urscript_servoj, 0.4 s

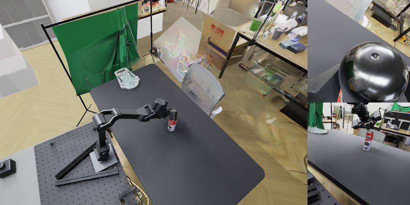R joints 1 102 63 8 0 -36, 507 8 181, 86 2 -52, 32 -81 50, 48. Camera 90 -495 1110, 30 54 -79, 88 -48 0
servoj([0.0161, 1.7747, 1.0952, 0.1345, -0.0038, -0.6213])
rq_move(114)

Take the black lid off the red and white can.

servoj([0.0482, 1.6883, 1.2363, -0.0995, -0.0605, -0.5615])
rq_move(241)
